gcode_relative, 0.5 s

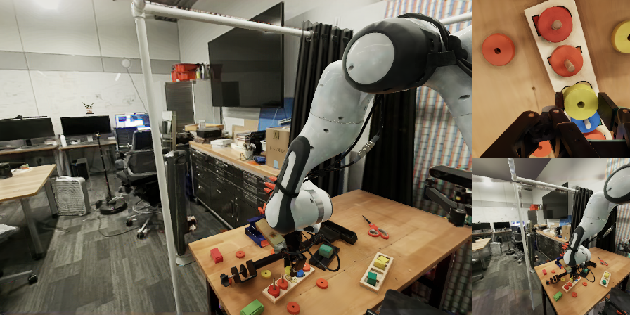R 468 -119 56, -1 0 -100, 89 -45 -1, 35. Camera 125 468 606, 69 -69 -24, -71 -70 -2

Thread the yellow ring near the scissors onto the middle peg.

G91 G1 X0.1 Y-0.3 Z0.1 A0.0 B0.0 C0.0 S0.1
